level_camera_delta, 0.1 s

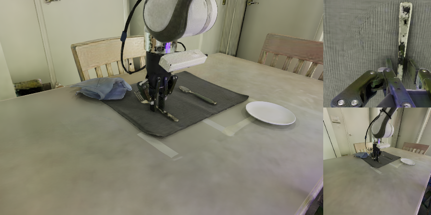R 2 315 589, 0 100 0, -75 0 -66, 30. Camera 330, 2 48 88, 100 -5 0

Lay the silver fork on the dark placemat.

R501462499499500500501
